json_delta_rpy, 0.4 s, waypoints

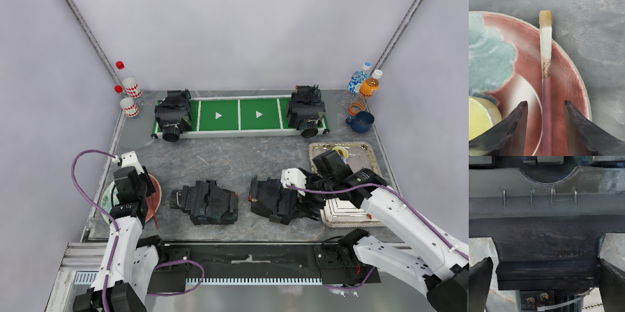R 153 -168 102, 15 52 -84, 97 -25 2, 83. L 246 375 72, 74 28 -61, 35 -94 -1, 27. Camera -104 34 853, 50 2 -87, -2 -100 -3

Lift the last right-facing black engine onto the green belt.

{"right": {"position": {"x": 0.7, "y": 0.3, "z": -8.1}, "rotation": {"roll": 0.1, "pitch": -0.2, "yaw": 0.1}, "grip": 1.00}, "left": {"position": {"x": 3.7, "y": 0.6, "z": -7.4}, "rotation": {"roll": 0.0, "pitch": -0.3, "yaw": -0.1}, "grip": 0.33}}
